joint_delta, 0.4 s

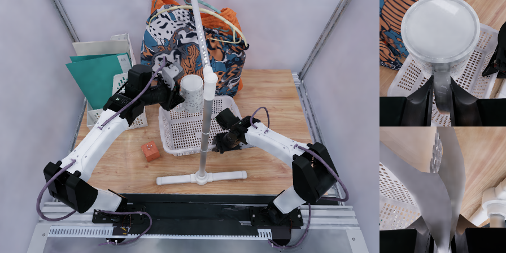R joints 37 89 62 -47 0 116, 253 -73 86, 20 15 -97, -96 -17 -22, 8. L joints -26 80 82 -27 25 11, 344 65 309, 54 -74 -40, -80 -60 2, 15. Camera -168 22 956, 52 1 -86, 1 -100 -1

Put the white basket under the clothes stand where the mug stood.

R501514477551499506492 L500500500500500500485
